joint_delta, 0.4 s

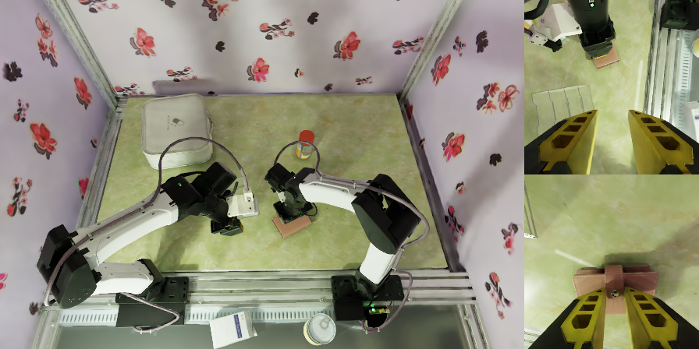R joints 44 100 57 -43 2 18, 222 -96 29, 7 3 -100, 45 -89 0, 20. L joints -49 72 55 -48 16 31, 158 58 152, 6 -48 -87, -99 -12 1, 36. Camera -170 0 972, 50 -1 -87, -1 -100 0

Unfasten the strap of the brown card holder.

R501465465495487298495 L500500500500500500499
